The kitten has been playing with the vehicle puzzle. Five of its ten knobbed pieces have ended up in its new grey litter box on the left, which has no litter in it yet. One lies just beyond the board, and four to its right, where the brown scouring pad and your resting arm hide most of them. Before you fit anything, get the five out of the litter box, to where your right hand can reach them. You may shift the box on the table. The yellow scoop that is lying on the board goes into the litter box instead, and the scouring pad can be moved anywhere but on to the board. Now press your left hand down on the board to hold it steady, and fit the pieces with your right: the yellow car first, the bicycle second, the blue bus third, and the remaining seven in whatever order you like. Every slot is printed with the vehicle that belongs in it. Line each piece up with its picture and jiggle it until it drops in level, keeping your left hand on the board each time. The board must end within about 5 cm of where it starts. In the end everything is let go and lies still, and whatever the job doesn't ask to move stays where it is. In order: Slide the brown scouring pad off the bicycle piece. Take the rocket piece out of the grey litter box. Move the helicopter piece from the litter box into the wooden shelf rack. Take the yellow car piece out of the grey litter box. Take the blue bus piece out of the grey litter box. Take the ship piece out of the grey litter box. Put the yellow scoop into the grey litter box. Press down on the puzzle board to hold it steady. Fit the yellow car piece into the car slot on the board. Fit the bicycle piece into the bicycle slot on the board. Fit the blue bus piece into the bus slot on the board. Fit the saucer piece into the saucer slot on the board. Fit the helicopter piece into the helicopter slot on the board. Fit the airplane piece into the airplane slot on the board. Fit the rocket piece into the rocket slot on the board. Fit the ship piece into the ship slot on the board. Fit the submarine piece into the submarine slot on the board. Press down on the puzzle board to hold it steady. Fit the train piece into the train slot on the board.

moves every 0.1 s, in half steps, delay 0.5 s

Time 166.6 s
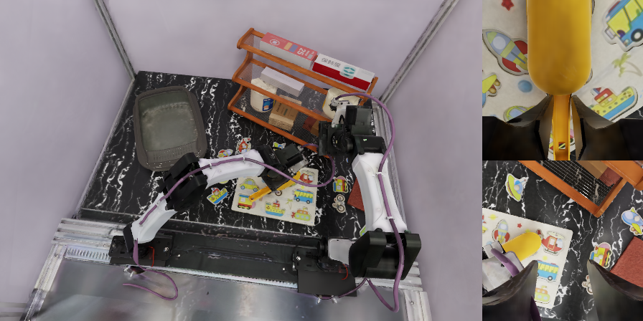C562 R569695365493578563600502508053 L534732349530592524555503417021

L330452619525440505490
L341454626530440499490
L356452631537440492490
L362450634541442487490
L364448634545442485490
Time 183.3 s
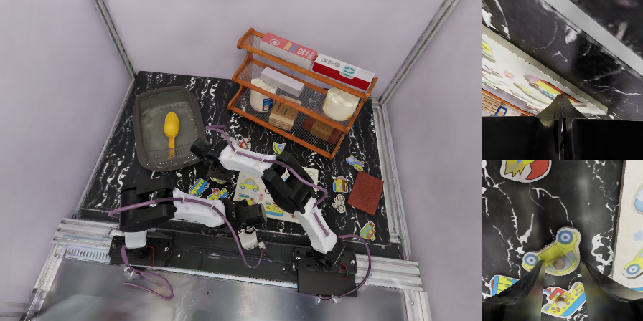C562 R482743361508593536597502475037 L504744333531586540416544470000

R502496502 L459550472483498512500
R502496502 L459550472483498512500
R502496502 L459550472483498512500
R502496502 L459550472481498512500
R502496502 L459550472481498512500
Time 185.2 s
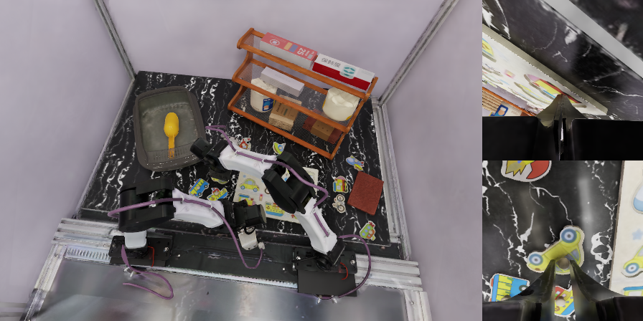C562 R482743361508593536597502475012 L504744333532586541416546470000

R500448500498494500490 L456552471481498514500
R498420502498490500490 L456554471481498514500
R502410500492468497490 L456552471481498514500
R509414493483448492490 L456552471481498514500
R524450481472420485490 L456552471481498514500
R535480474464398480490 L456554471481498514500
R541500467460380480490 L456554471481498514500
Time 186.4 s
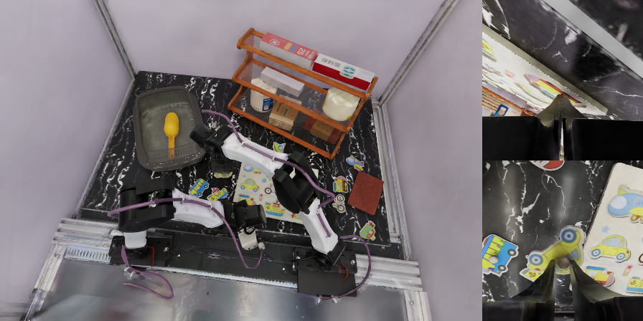C562 R487728359504595530599492513012 L504744333532585541416546470000

R527506467474356519490 L456552471481498514500
R525506467477356525490 L456554471481498514500
R523506467479358532490 L456552471481498514500
R521506468482358538490 L456552471481498514500
R517512468485366542490 L456554471481498514500
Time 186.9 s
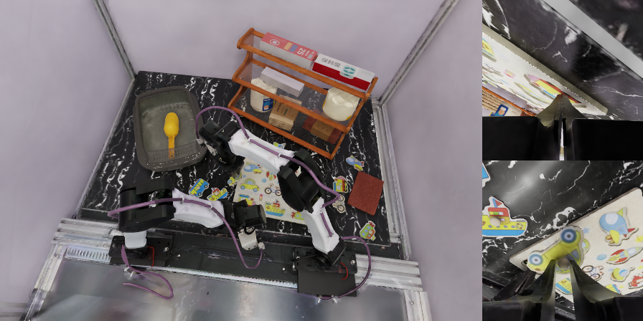C562 R496728354496599510560494580012 L504744333532585541416546470000

R511518469487374546490 L456554471481498514500
R501532470489398542490 L457554473481498514500
R493544473488418538490 L456552471481498514500
R483544478489446531490 L456552471481498514500
R476540485491468525490 L456552471481498514500
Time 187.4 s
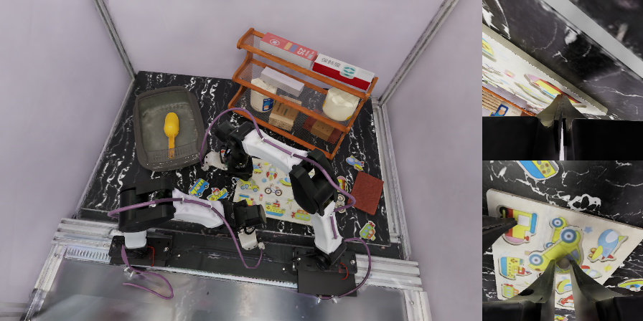C562 R507728351486599492483506598012 L504744333532585541416546470000

R479532490490484519490 L456552471481498514500
R483528494490492515490 L456554471481498514500
R489526493487498513490 L456552471481498514500
R493530489485500512490 L456552471481498514500
R494530487485500510490 L456554471481498514500
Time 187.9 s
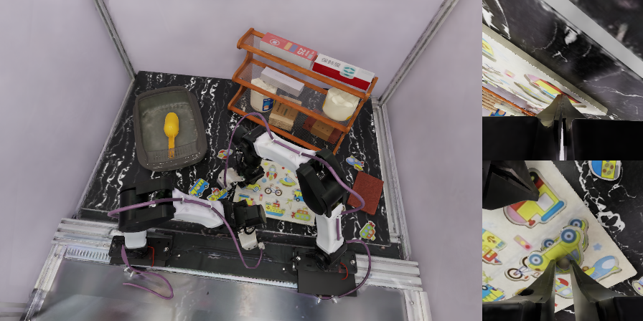C562 R513733350480596479435503576012 L504744333532585541416546470000

R492530485485500508490 L456554471481498514500
R492528483485500508490 L456552471481498514500
R492528483483502508490 L456554471481498514500
R494528483483502508490 L456552471481498514500
R494528481483502508490 L456552471481498514500
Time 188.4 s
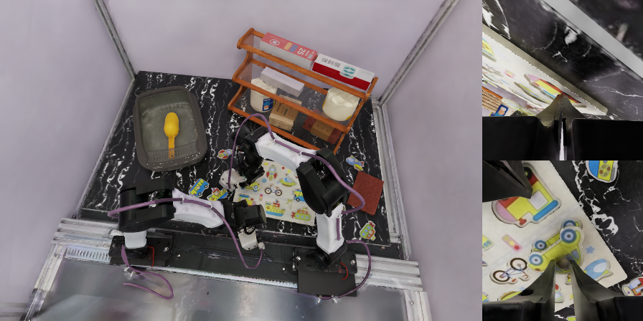C562 R512735352478595480431499572012 L504744333532585541416546470000

R492528479483502508490 L456554471481498514500
R489526477483502506490 L456552471481498514500
R490524479483502508490 L456552471481498514500
R490524481483502506490 L456552471481498514500
R492520485487502506490 L456554471481498514500
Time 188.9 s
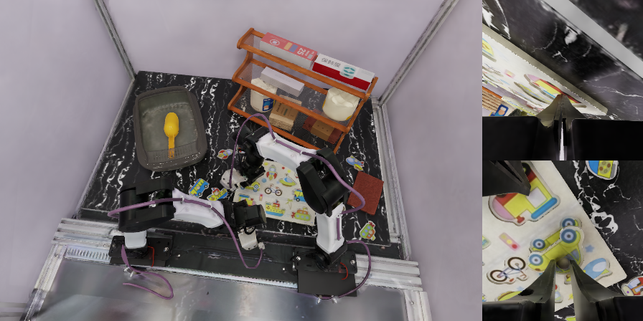C562 R513735353477595481430498572012 L504744333532585541416546470000

R495512489490500503490 L456554471481498514500
R495500494 L456552471481498514500
R498496498 L456552471481498514500
L456552471481498514500
L456554471481498514500
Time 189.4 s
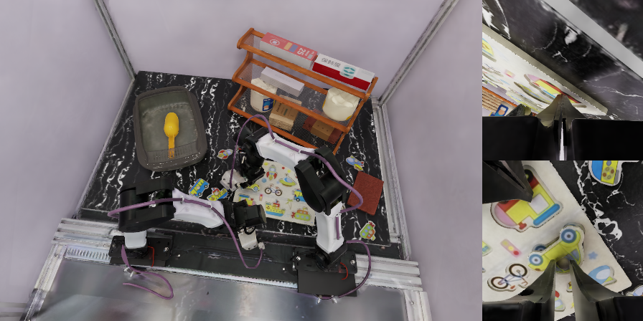C562 R512738351475594476431500572012 L504744333532585541416546470000

L457552473481498514500
R503500506500504498490 L456552471481498514500
R503502512500506498490 L456552471481498514500
R504504516500508500490 L456552471481498514500
R502502518500510500490 L456552471481498514500
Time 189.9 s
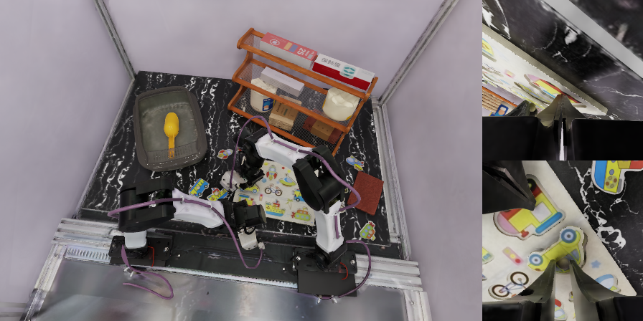C562 R511739350474593473431501572012 L504744333532585541416546470000

R498500516502508500490 L456552471481498514500
R494498515502508502490 L456552471481498514500
R491498513502506502490 L456552471481498514500
R491498513502506502490 L456554471481498514500
R491498513502504502490 L456552471481498514500
R491496513504504502490 L456552471481498514500
R491496513504504502490 L456554471481498514500
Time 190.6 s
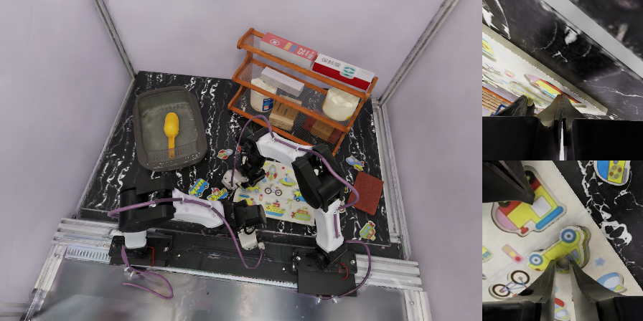C562 R513741351474592472433503574012 L504744333532585541416546470000

R493496513504504502490 L456554471481498514500
R493496511504504502490 L456554471481498514500
R493496511 L456554471481498514500
R495496509 L456552471481498514500
R497496506 L456552471481498514500
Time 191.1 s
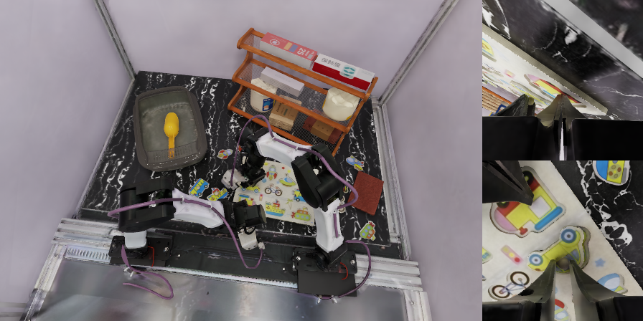C562 R513741351474592472433504574012 L504744333532585541416546470000

R498498504 L456552471481498514500
L456554471481498514500
L456552471481498514500
L456552471481498514500
L456552471481498514500
R502500500500500500524 L456552471481498514500
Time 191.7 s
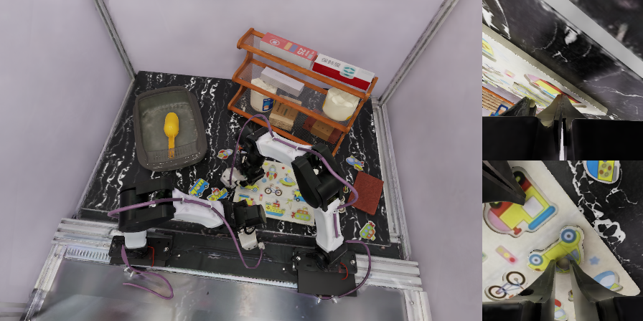C562 R512741352472592474435502576012 L504744333532585541416546470000

R500500500500500500524 L456554471481498514500
R500500500500500500522 L456552471481498514500
L456554471481498514500
L456552471481498514500
L456554471481498514500
L456552471481498514500
L457552473481498514500
L456552471481498514500
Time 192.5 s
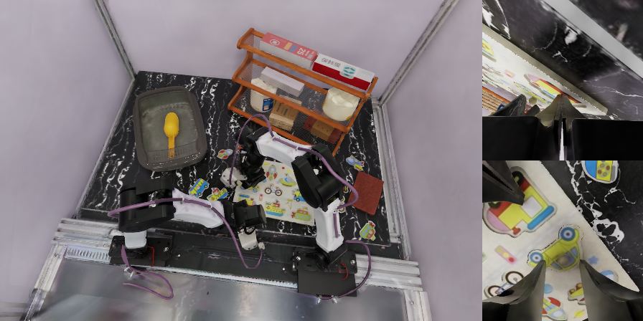C562 R512741353472592474435502576035 L504744333532585541416546470000

L456552471481498514500
L456552471481498514500
L456554471481498514500
L456554471481498514500
L456552471481498514500
L456552471481498514500
R502490500 L456552471481498514500
R502480500 L456554471481498514500
R510462497500504498500 L456554471481498514500
R521444494500508498500 L456552471481498514500
R555438484500518496500 L457552473481498514500
R584430479503530494500 L456554471481498514500
R623444466505544493500 L456554471481498514500
R652470453503554490500 L456552471481498514500
R666494451501560488500 L456554471481498514500
R665504460503562490500 L456552471481498514500
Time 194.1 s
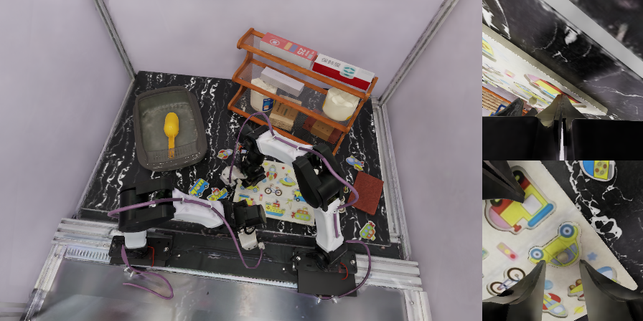C562 R512739353472592474435502576035 L504744333532585541416546470000

R661506466505562493500 L456554471481498514500
R659506464506562495500 L456552471481498514500
R659506464506562497500 L456554471481498514500
R657508462504560498500 L457552473481498514500
R652512459502554500500 L456554471481498514500
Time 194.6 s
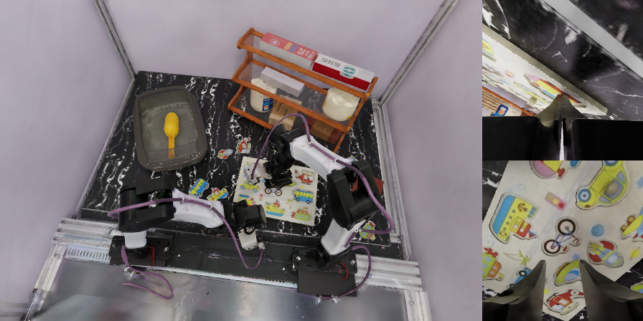C562 R537730346468593483463504593035 L504744333532585541416546470000

R646514458502548502500 L456552471481498514500
R618518457500536504500 L456552471481498514500
R590520458499526506500 L456554471481498514500
R547520467499510506500 L456554471481498514500
R517524472497502508500 L456552471481498514500
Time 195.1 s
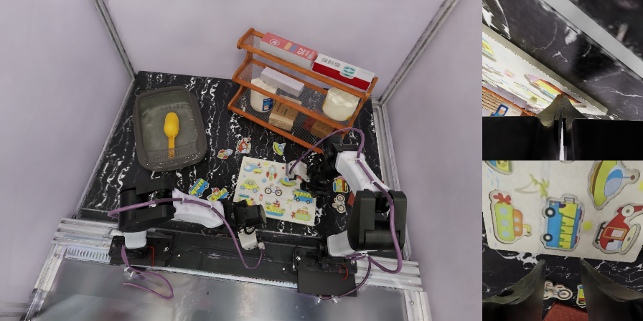C562 R569731339465594502510502599035 L504744333532585541416546470000

R496524480497496506500 L456554471481498514500
R488526483497494506500 L456552471481498514500
R485526488497494506500 L456552471481498514500
R485524490499496506500 L456554471481498514500
R487518489499496506500 L456552471481498514500
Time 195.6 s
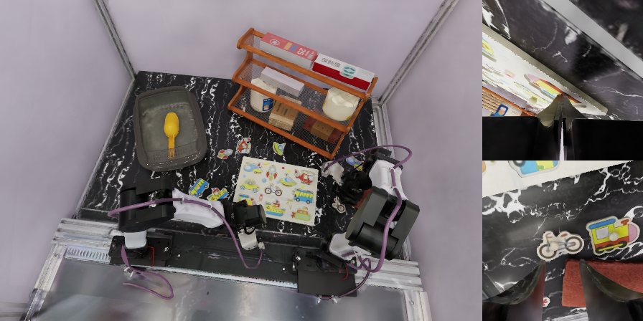C562 R591733334468594514538500592035 L504744333532585541416546470000

R487514491498496504500 L456554471481498514500
R487512491499496506500 L456552471481498514500
R487512491499496506500 L456552471481498514500
R487510489499496506500 L456552471481498514500
R487508491 L456552471481498514500
